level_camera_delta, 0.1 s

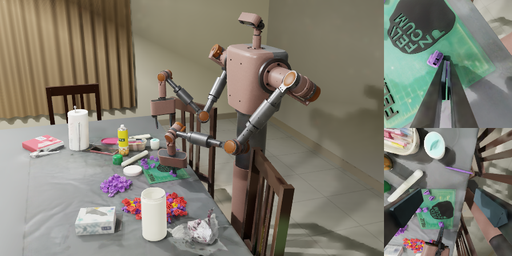R -166 770 2154, 2 100 0, 93 -2 36, 78. L -91 920 1846, 5 86 50, 98 6 -20, 1. Camera 950, 0 34 94, 100 0 0

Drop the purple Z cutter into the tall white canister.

R500501502500500500500 L500500500500500500499
